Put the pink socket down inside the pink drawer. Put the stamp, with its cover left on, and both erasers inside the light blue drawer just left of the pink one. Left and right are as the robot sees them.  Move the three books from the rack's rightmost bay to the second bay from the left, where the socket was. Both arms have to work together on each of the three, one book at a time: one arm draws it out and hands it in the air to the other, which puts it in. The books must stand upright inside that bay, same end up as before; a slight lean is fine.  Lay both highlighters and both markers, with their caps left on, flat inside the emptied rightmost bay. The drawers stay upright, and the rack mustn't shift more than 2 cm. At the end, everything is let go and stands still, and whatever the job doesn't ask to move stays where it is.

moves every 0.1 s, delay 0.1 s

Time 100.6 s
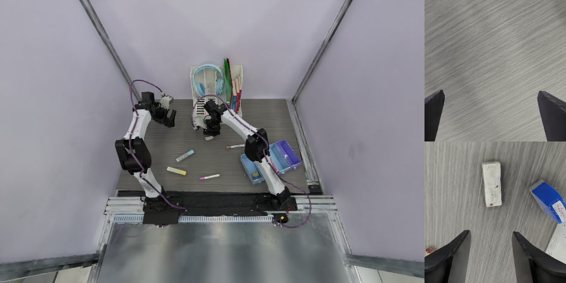C560 R495721393463592507481485597041 L431701403530580552587499451089

R485511498497499502500
R488511495497498502500
R488511495497498502500
R488513496498498502500
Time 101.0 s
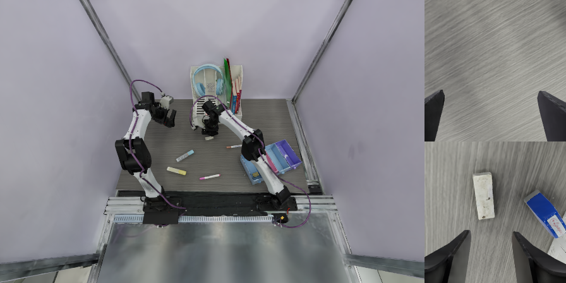C560 R493724395462592507482486597041 L431701403530580552587499451089

R488514497498498502500
R488511497498498503500
R488511497499498503500
R488513498499498503500
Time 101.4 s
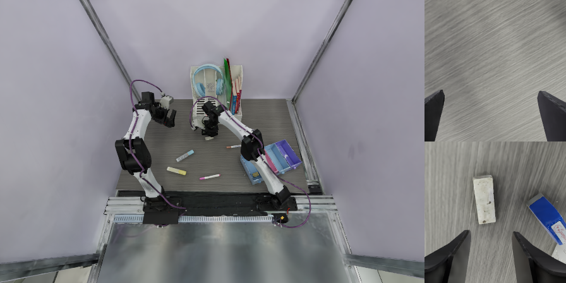C560 R493727395463593506482487598041 L431701403530580552587499451089

R488513497499498503500
R489512496499498503500
R490510495498498502500
R490508495498498502500
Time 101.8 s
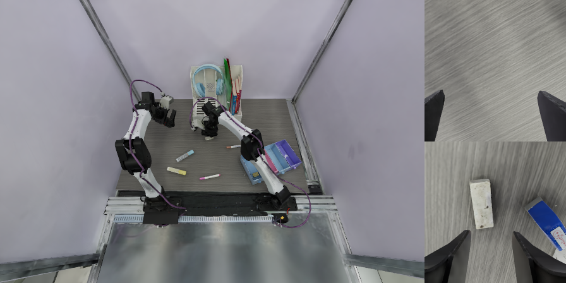C560 R492729396462593506482486597041 L431701403530580552587499451089

R490504496499498503500
R490503496499498503500
R490502496499498503500
R493502497
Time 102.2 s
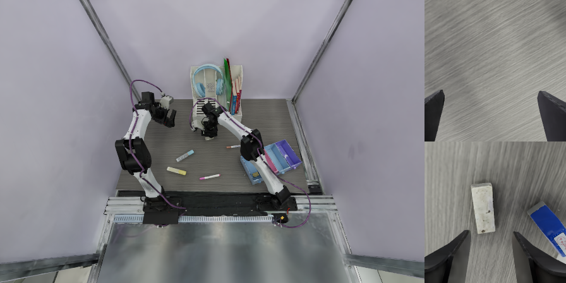C560 R491730395461592505482487597041 L431701403530580552587499451089

R496503498
R499502500
hold
R501499502
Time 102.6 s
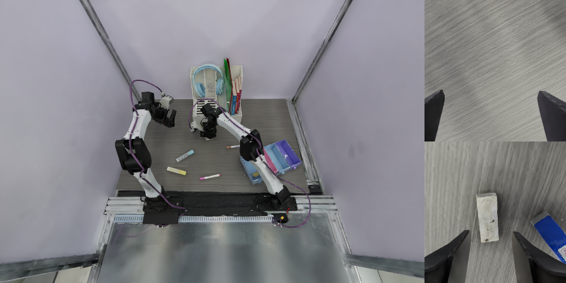C560 R489731394460592503481488597041 L431701403530580552587499451089

R501498502
R501498502
R501498501
R501499501
R501498501
R501498501
R501499501
R500501499501497500500
R498502496501495500500
R498507496500494500500
R498510495500494499500
R498509496500494500500
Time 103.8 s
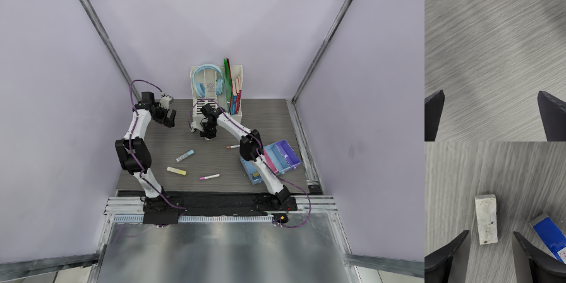C560 R489731394460591504480487597041 L431701403530580552587499451089

R499512496500495499500
R499515496499496499500
R499516496499496499500
R499513496499497499500
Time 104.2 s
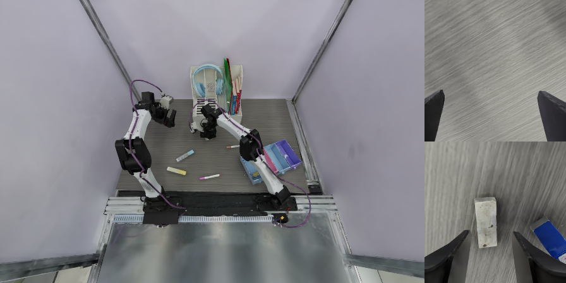C560 R489732394460591503478487597041 L431701403530580552587499451089

R500516496499497499500
R500517496499497499500
R500516496499497499500
R500511496499497499500
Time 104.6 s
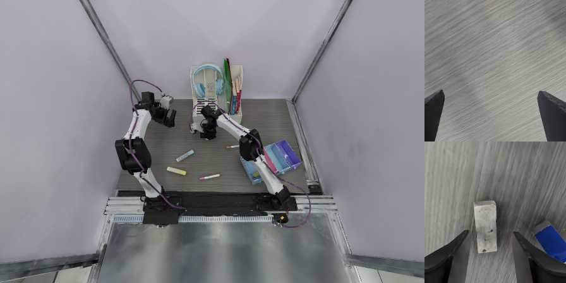C560 R489735394459591503478487597041 L431701403530580552587499451089

R500509496499497499500
R500508496499497499500
R500508496499497499500
R500508496499497499500
R501508496499497499500
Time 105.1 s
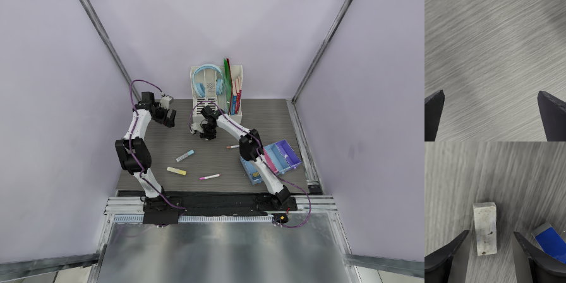C560 R488735395459591503478486597041 L431701403530580552587499451089

R501508496
R501506497
R499502498
hold
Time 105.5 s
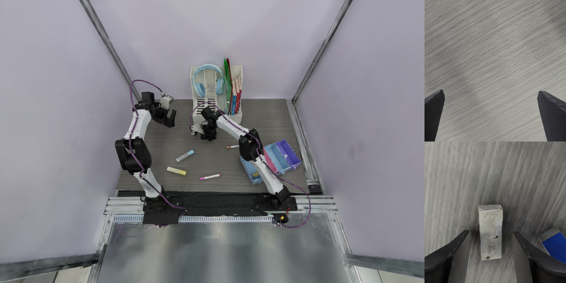C560 R489737394460592502475488596041 L431701403530580552587499451089

R499498499
hold
hold
R500497500
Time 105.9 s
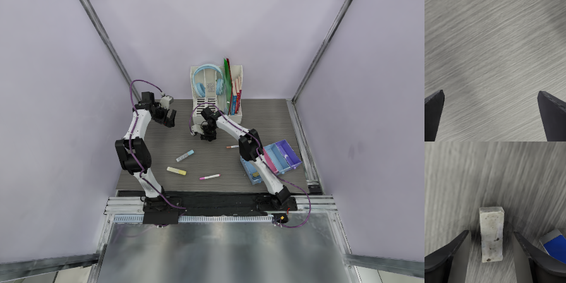C560 R489738394460592501475488596041 L431701403530580552587499451089

R499497501
R499497501
R500497501
R500497501
R500497501500500500460
R500497501500500500460
R500497501500500500472
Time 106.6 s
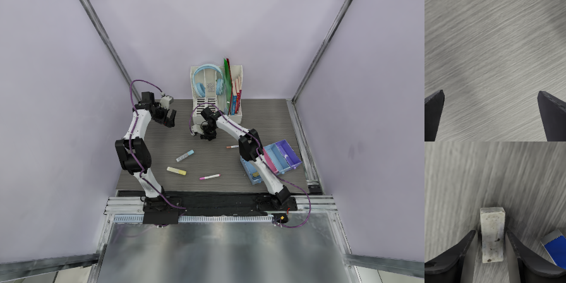C560 R489738394460592501475488596025 L431701403530580552587499451089

R500498499500500500480
R500498499500500500480
R500499499500500500480
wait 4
R501494499499500501490
R501488498
R504475494496500503490 L506500502
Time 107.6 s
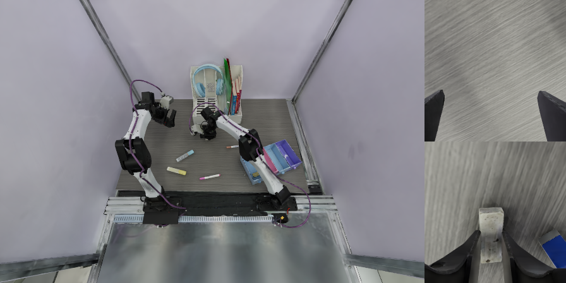C560 R488738394460592501475487596021 L431701403530580552587499451089

R507462492496500505490 L513501503
R515457486496500505490 L526501506500500500495
R525454481497500504490 L538502509500499500495
R528455479498499503490 L541502511
